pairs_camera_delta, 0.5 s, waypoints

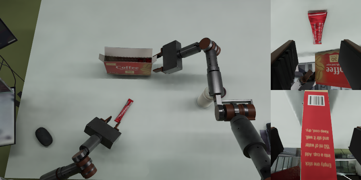R 109 -137 1209, -70 23 67, -2 94 -33, 71. L -107 158 1137, 39 -34 85, -84 -51 18, 44. Camera 1191, 0 -36 -93

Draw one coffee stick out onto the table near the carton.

R: position x=+2 y=+0 z=+0 rotation rx=+0.1 ry=+0.1 rz=+0.0 grip=+1 | L: position x=+1 y=-1 z=-3 rotation rx=+0.3 ry=+0.2 rz=+0.1 grip=+1
